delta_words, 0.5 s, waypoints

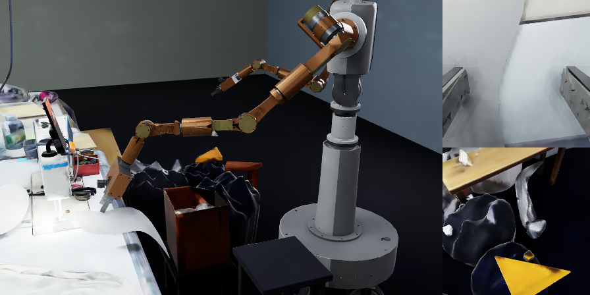R -30 656 2697, -78 58 24, 30 0 96, 84. L -388 740 1477, -49 86 -12, -23 1 97, 50. Base. Head 36 50. Camera 761, 0 34 94, 100 0 0

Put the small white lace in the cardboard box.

R right 1 tipaway 0 L left 2 up 1 near 1 tipaway 0 close 50 B500500500 E499500
